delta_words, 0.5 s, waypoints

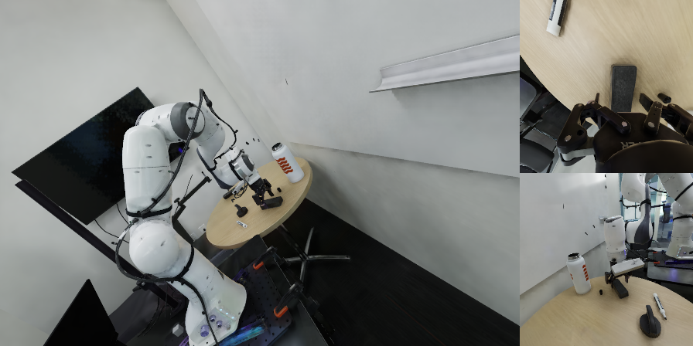R -303 558 965, 1 100 -3, 43 2 90, 87. Camera 585, -24 36 90, 84 55 0

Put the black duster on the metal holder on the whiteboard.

R left 2 down 2 away 5 tipaway 2
